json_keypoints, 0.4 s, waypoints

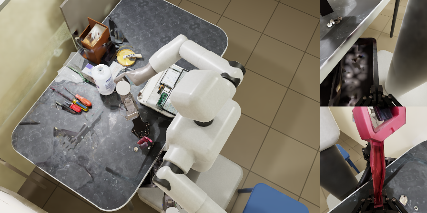R 216 68 76, -76 46 -46, 58 79 -18, 14. L 42 140 -48, 43 -68 -59, -85 -52 -2, 5. Camera -115 461 1649, 21 -33 -92, -84 -54 0
{"right": {"points": [307.4, 13.0, 131.8, 206.1, 54.2, 79.6, 226.0, 81.2, 73.3]}, "left": {"points": [-9.5, 222.0, 23.1, 31.6, 134.0, -48.4, 52.7, 146.9, -47.9]}}

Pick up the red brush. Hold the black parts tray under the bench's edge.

{"right": {"points": [308.7, 12.2, 130.0, 211.6, 57.6, 75.1, 223.2, 73.4, 71.4]}, "left": {"points": [-9.5, 218.6, 25.0, 34.3, 132.1, -46.4, 51.2, 142.6, -46.0]}}
